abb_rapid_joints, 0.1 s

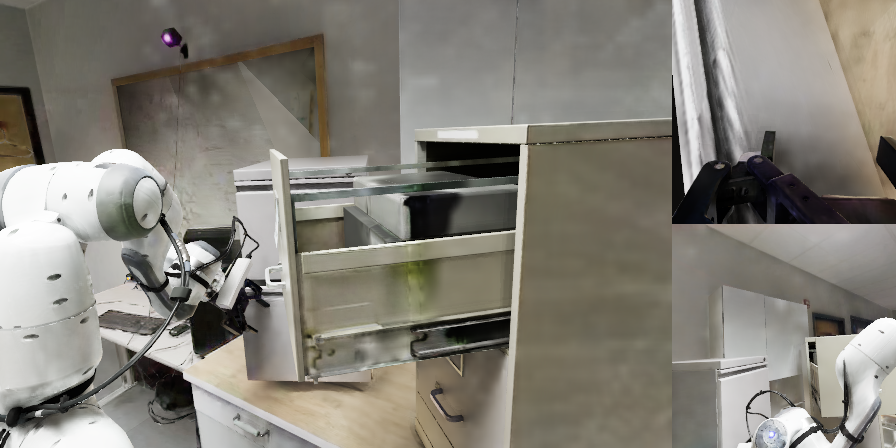R joints -5 3 33 -132 -69 141 -9, 563 194 271, 62 -31 -72, -78 -11 -61, 77. Camera -166 -561 772, 81 54 -23, 55 -84 -5
MoveAbsJ [-4.8,3.1,32.7,-132.2,-69.3,140.8,-8.8], vmax, fine, tool0;
g_MoveTo 77.1;

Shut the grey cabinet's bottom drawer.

MoveAbsJ [-3.8,10.9,32.8,-124.6,-76.3,138.7,-3.8], vmax, fine, tool0;
g_MoveTo 77.3;
